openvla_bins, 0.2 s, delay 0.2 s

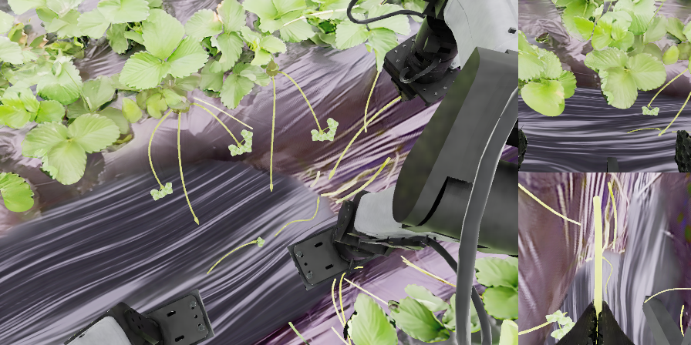R 254 -132 593, 13 27 95, 53 79 -30, 2. L -342 -46 358, -18 -11 98, 91 -40 12, 94. Camera 1127, -1 -32 -95

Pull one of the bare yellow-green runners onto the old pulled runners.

140 135 145 127 129 138 0 128 128 128 128 128 128 255
